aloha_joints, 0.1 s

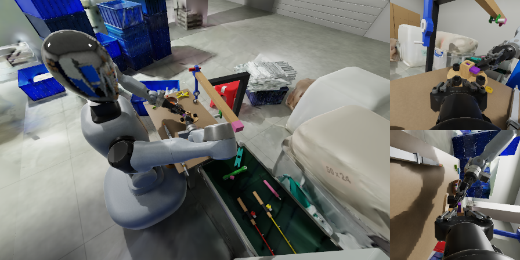R joints -137 -63 64 114 -5 -4 32, 398 135 536, 22 93 -31, 1 31 95, 18. L joints 150 3 -73 -110 -80 -21 26, 432 194 489, 57 -78 -26, -75 -63 22, 29. Camera 75 -585 1304, 32 57 -76, 87 -49 0
[2.617, 0.058, -1.266, -1.911, -1.395, -0.370, 0.458, 0.28, -2.398, -1.094, 1.125, 1.994, -0.080, -0.068, 0.551, 0.18]

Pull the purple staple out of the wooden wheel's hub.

[2.617, 0.058, -1.266, -1.911, -1.395, -0.370, 0.458, 0.00, -2.410, -1.112, 1.136, 1.984, -0.069, -0.077, 0.546, 0.17]
